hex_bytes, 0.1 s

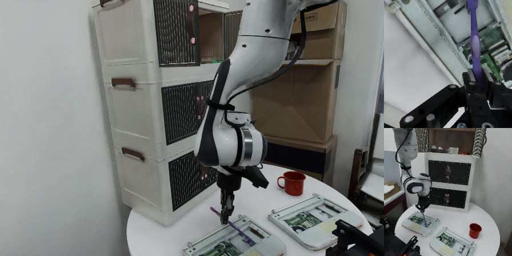R 71 476 632, -15 99 -3, -1 -3 -100, 13. Camera 580, -2 26 97, 100 6 0

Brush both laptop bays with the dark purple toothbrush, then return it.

7BB8338077FD7EA806FF4
